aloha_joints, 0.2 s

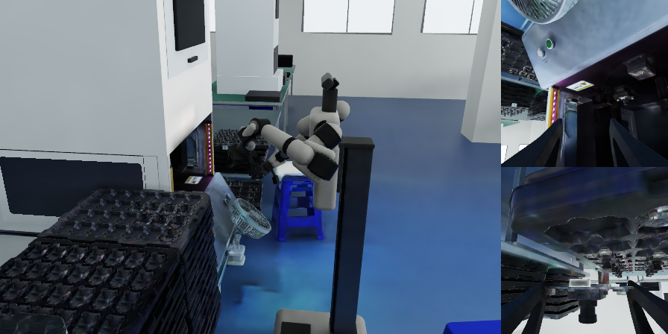R joints 32 87 3 -96 -96 4 -1, 355 -549 -132, 72 -20 -66, 26 96 0, 68. L joints 38 94 87 -145 -68 -63 10, 348 170 195, 45 -45 -77, 72 70 1, 39. Camera 66 1790 782, 13 -93 -34, -99 -13 0
[0.667, 1.643, 1.527, -2.539, -1.194, -1.102, 0.178, 0.44, 0.562, 1.523, 0.056, -1.671, -1.682, 0.066, -0.017, 0.76]

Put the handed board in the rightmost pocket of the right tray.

[0.669, 1.629, 1.532, -2.540, -1.191, -1.114, 0.176, 0.45, 0.531, 1.464, 0.050, -1.641, -1.729, 0.037, -0.009, 0.58]
